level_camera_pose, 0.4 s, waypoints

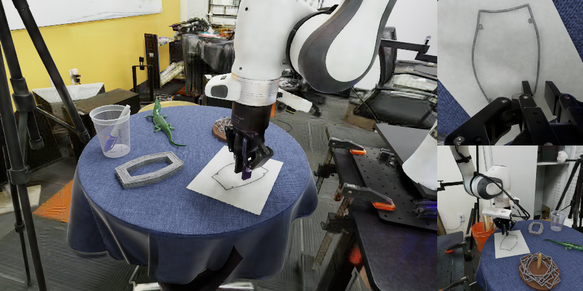R 74 337 456, 0 100 0, 52 0 -85, 23. Camera 378, 3 52 86, 100 -6 0
R518584364500600500552500415023

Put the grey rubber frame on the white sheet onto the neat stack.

R521582364500600500549500413023
